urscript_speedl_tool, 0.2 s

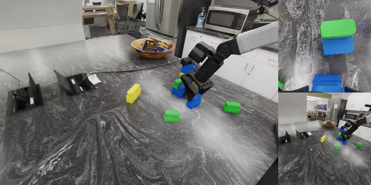R 268 406 539, -23 92 33, 83 0 55, 74. Camera 460, 1 58 81, 100 -2 0

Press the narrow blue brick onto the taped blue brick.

speedl(in_tool([-0.003, -0.005, 0.003, 0.00, 0.00, 0.00]), a=5)
rq_move(98)
